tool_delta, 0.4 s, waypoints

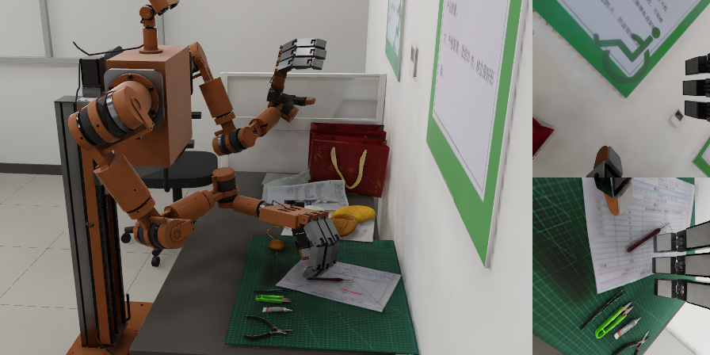R 119 823 1579, -4 100 -1, -3 1 100, 65, tips -134 -46 136, -167 -121 131, -145 -151 129, -120 -176 116. L 168 457 2171, 92 38 -8, 37 -92 -6, 121, tips -131 38 143, -217 178 106, -191 209 105, -162 233 93. Camera 866, 0 34 94, 100 0 0

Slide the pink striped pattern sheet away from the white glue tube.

R497495500501499506499t500499500i499500500m500500500r499500500 L503501500500500500500t499499500i501499501m501499501r500500500
